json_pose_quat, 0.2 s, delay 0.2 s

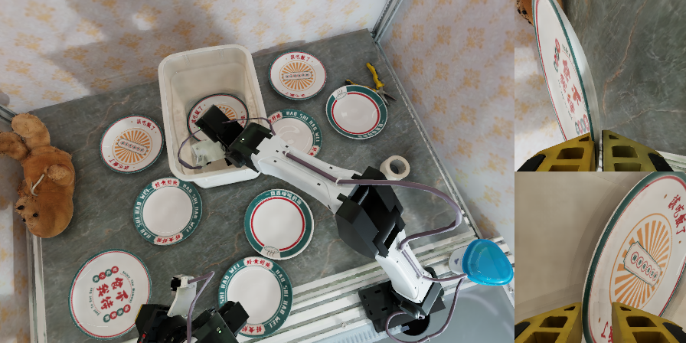R 499 -2 54, 53 8 -85, 84 13 53, 19. L 146 265 107, 52 67 -53, -31 -43 -85, 4. Camera 177 13 753, 29 -9 -95, -29 -96 0
{"right": {"position": [0.499, -0.002, 0.054], "rotation": [0.182, 0.627, 0.728, 0.210], "gripper": 0.019}, "left": {"position": [0.146, 0.265, 0.107], "rotation": [0.456, -0.831, 0.276, -0.158], "gripper": 0.004}}

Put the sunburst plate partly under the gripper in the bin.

{"right": {"position": [0.488, -0.009, 0.117], "rotation": [0.201, 0.621, 0.725, 0.217]}, "left": {"position": [0.150, 0.246, 0.127], "rotation": [0.444, -0.778, 0.388, -0.216], "gripper": 0.000}}
